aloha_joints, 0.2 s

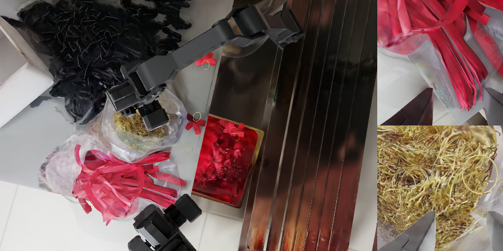R joints -16 123 108 -62 1 3, 354 -72 103, 18 13 -97, 61 -79 1, 32. L joints 28 72 67 -62 0 0, 228 216 189, 32 -24 -92, -59 -81 1, 31. Camera 182 84 1322, 2 -10 -99, -97 -23 0
[0.496, 1.257, 1.166, -1.077, 0.008, 0.006, 0.36, -0.273, 2.143, 1.888, -1.089, 0.026, 0.058, 0.37]

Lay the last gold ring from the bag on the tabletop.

[0.496, 1.257, 1.166, -1.077, 0.008, 0.006, 0.36, -0.276, 2.190, 1.959, -1.121, 0.015, 0.034, 0.38]
